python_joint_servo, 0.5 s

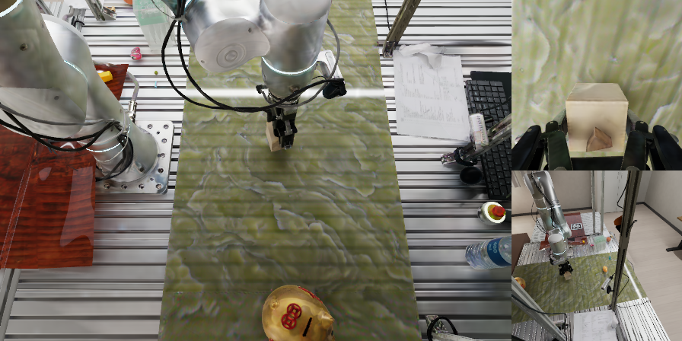R joints 7 -13 13 141 -5 64 9, 412 43 67, 1 1 -100, 26 -97 0, 60. Camera 355 -355 830, -1 36 -93, 100 1 0
arm.servo_j([0.118, -0.233, 0.227, 2.459, -0.091, 1.116, 0.157])
arm.gripper.move(0.060)

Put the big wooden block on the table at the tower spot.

arm.servo_j([0.064, -0.334, 0.214, 2.450, -0.165, 1.191, 0.183])
arm.gripper.move(0.020)
